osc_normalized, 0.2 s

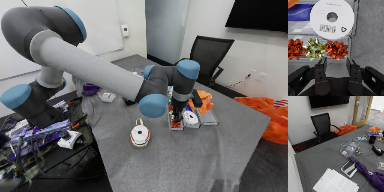R 614 -483 86, 0 0 -100, -65 -76 0, 42. Camera 311 -657 537, 40 62 -67, 81 -58 -6

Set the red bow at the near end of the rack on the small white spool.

[0.043, -0.026, -0.052, 0.000, 0.000, 0.000, 0.02]
